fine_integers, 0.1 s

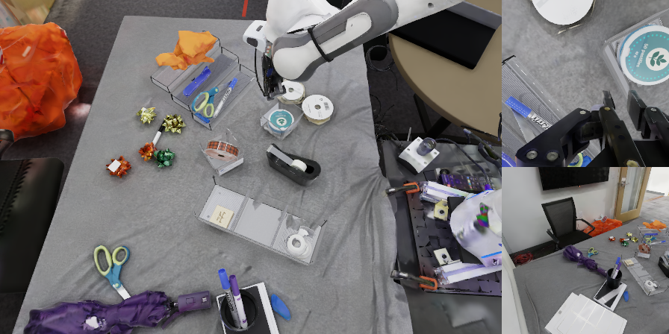R 538 -352 120, 9 -2 -100, -34 94 -5, 21. Camera 555 261 852, 3 -45 -89, -100 -6 0
53776,-35195,12035,-5296,30135,-502,2149

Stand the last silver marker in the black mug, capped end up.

57266,-37389,10910,-8600,28577,-705,2212
